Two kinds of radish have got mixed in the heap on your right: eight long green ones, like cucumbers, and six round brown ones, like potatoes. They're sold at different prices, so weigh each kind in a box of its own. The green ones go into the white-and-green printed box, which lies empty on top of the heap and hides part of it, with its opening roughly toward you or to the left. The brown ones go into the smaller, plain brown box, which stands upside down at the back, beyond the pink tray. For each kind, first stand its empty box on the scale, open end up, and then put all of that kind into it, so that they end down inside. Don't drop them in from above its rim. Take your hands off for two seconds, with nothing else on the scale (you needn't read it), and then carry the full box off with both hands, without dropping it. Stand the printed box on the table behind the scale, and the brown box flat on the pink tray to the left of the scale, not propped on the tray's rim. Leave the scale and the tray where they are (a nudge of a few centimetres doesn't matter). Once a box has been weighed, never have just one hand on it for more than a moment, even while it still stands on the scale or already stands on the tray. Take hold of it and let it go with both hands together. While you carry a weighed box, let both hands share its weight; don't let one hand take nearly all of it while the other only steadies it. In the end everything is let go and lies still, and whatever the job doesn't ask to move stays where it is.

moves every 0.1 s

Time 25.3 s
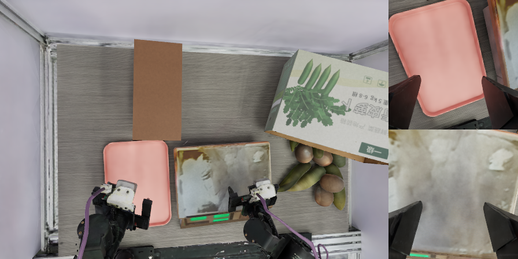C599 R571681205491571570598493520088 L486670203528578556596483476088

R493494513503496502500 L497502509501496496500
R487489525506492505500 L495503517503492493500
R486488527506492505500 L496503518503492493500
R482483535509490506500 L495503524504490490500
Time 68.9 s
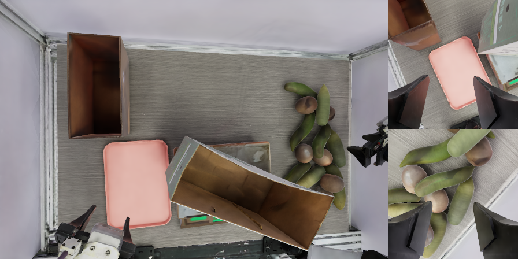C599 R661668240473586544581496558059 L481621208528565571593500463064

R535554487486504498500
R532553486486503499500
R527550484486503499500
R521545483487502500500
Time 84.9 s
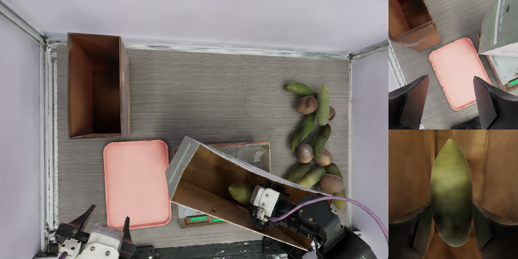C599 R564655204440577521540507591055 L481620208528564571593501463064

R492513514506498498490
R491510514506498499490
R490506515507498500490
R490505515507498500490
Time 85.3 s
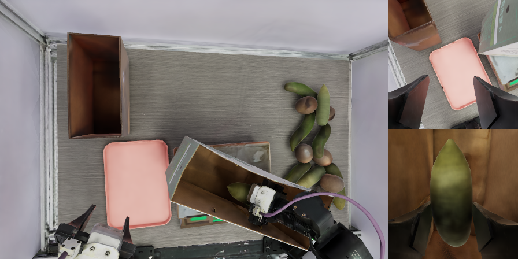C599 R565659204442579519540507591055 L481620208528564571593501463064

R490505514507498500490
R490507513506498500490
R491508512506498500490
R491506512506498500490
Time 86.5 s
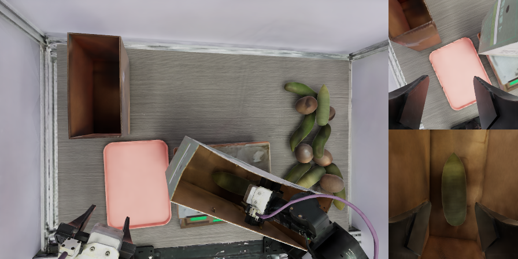C599 R564661205442578522539503592063 L481620208528564571593501463064

R497506507
R498503505
R499499502
R500497501
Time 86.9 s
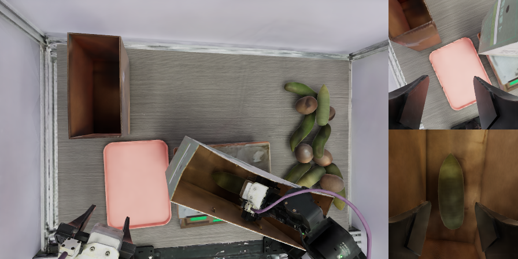C599 R563663207443579522539503592063 L481620208528564571593501463064

R500497500
R500498500
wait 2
R499485498500500502500
R497472496499500504500
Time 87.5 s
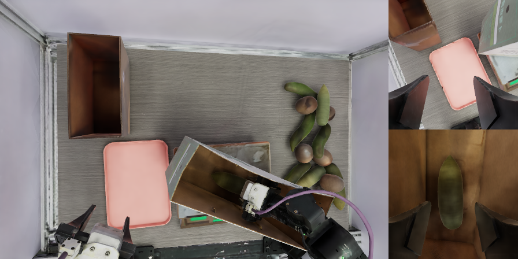C599 R563660207442578523539502592063 L481620208528564571593501463064

R497451494499499507477
R498440491498499509477
R502435488497499510483
R506436486496499510500
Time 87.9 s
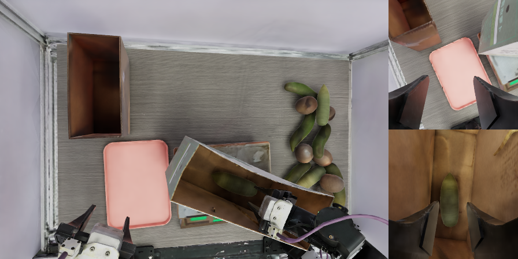C599 R560638208433569528536498593040 L481620208528564571593501463064

R512439483494500510500
R517441482493500510500
R523444484493502512500
R528446485493504513500
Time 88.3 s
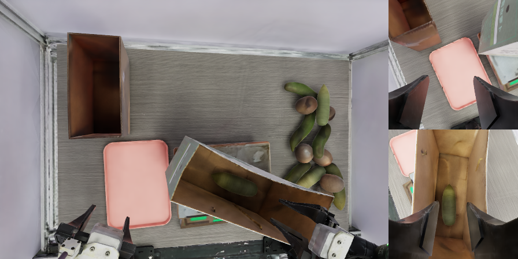C599 R564613207424556532537497593040 L481620208528564571593501463064

R534465495491509512500
R536480504489513511500
R528500505487511507500
R528505510487513506500
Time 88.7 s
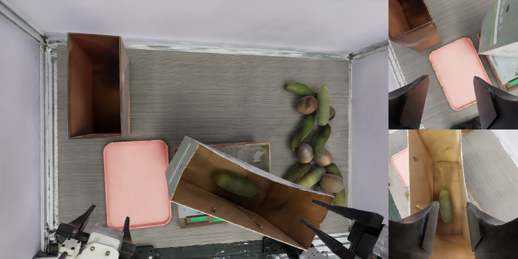C599 R575604210423549541549503587040 L481620208528564571593501463064

R529504513488514506500
R524505510490512505500
R528509513488514504500
R528512514487514503500
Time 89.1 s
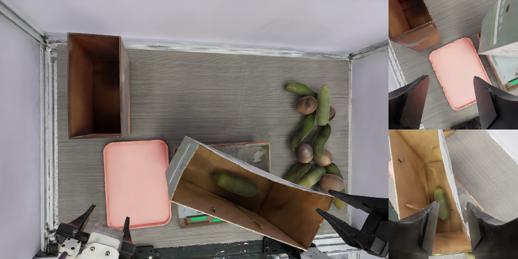C599 R583604215428549548560509580040 L481620208528564571593501463064

R523512511488511503500
R528516515487514503500
R529520516486515503500
R522518511488512503500
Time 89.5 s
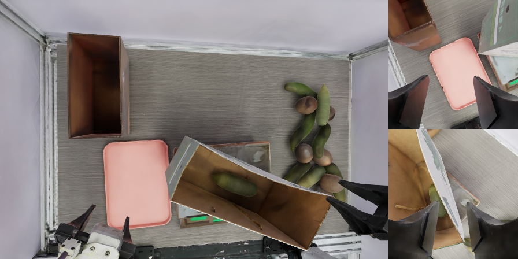C599 R592607220434552554569515570040 L481620208528564571593501463064

R526522514487514502500
R528526515486516502500
R524519512489514502500
R530523515489516502500
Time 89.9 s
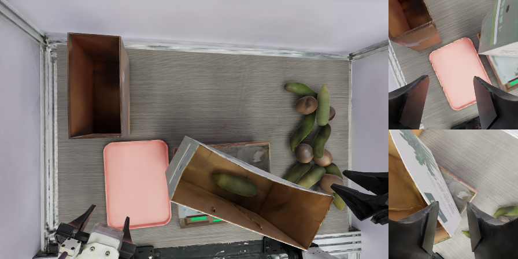C599 R599613224440557556577522560040 L481620208528564571593501463064

R530523514490517502500
R524520511491514502500
R529521511491516502507
R530520511492517502507
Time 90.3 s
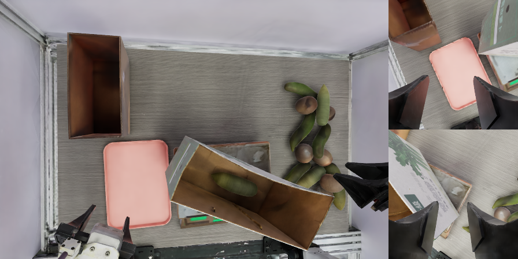C599 R606619228447562558584527548044 L481620208528564571593501463064

R525519508493514502506
R528522509492516501506
R529523509492517501506
R531524508491518501500
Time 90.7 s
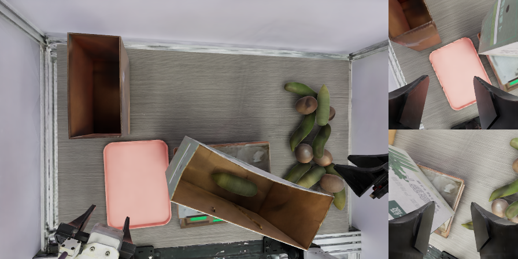C599 R614626232455567559589530534052 L481620208528564571593501463064

R535528508490520501506
R535530508490520501506
R533531508490519501500
R535533508490520501506
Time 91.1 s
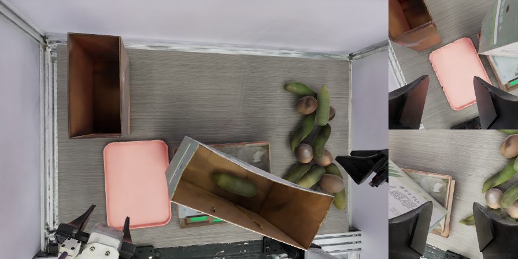C599 R623635234465573559593532516059 L481620208528564571593501463064

R536534508490520501505
R534536508489520502500
R535539507488520502500
R535541508488520502500
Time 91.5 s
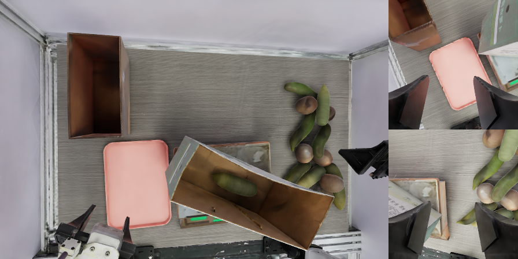C599 R632642236474577558595532499063 L481620208528564571593501463064

R535544508487520502500
R536547508487520502500
R536547507487521502500
R534546505488520502500
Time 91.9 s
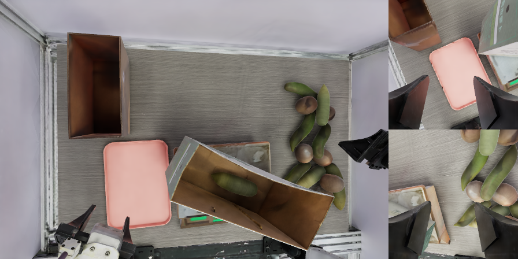C599 R641653239483583554593532480063 L481620208528564571593501463064

R535546503488521502500
R535547503488521501500
R535547502488521501500
R535549501487521501500
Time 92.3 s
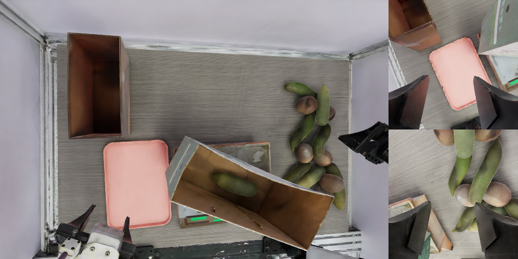C599 R650663241491587549588530463063 L481620208528564571593501463064

R535550499487521502500
R533547497488521502500
R525537495490517502500
R521533494491515501500
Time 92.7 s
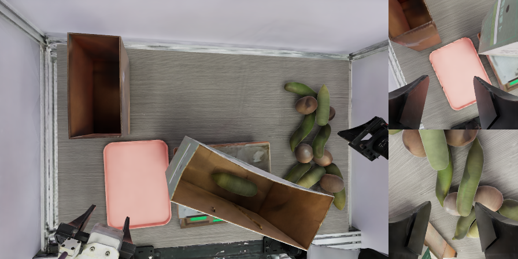C599 R658674243497591542581526448063 L481620208528564571593501463064

R517530494492513501500
R517530493492512501500
R516531491491511502500
R515529490491510502500
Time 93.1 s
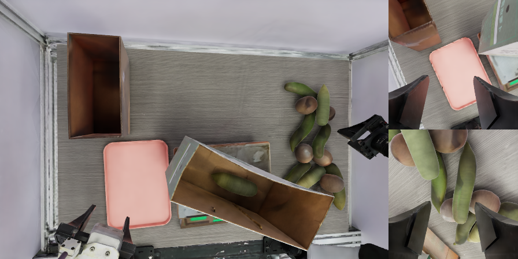C599 R662678243501592539578524442063 L481620208528564571593501463064

R512526490492509502500
R511523490493509502500
R510521490493508502500
R510521490493508502500
